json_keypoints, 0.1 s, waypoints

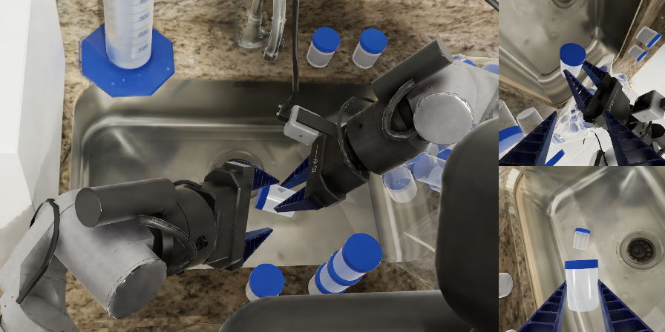R 334 -7 166, -8 61 -79, 89 -30 -33, 41. L 286 35 250, 40 -70 -59, 78 -8 62, 66. Camera 3 207 954, 43 -19 -88, -8 -98 17
{"right": {"points": [344.2, -80.7, 260.2, 307.2, 2.1, 176.0, 361.5, -16.3, 155.9]}, "left": {"points": [238.0, 119.7, 321.0, 319.1, 31.8, 276.9, 252.4, 38.5, 223.8]}}

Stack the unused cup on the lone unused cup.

{"right": {"points": [332.3, -112.0, 261.5, 293.5, -24.9, 184.7, 340.4, -25.6, 175.2]}, "left": {"points": [275.9, 94.3, 327.3, 344.8, 22.1, 248.1, 265.5, 31.7, 216.8]}}
